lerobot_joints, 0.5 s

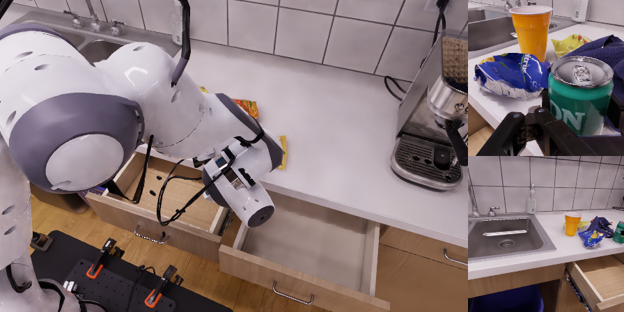R joints -34 23 2 -134 94 108 22, 553 -69 254, 65 72 -24, 74 -67 0, 58. Camera 3 -385 942, 59 24 -77, 38 -92 0
{"j1.pos": -33.6, "j2.pos": 23.2, "j3.pos": 2.2, "j4.pos": -133.8, "j5.pos": 94.0, "j6.pos": 107.8, "j7.pos": 21.8, "grip.pos": 67}

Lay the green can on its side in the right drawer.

{"j1.pos": -34.1, "j2.pos": 19.0, "j3.pos": 1.9, "j4.pos": -135.3, "j5.pos": 92.5, "j6.pos": 107.9, "j7.pos": 24.4, "grip.pos": 20}
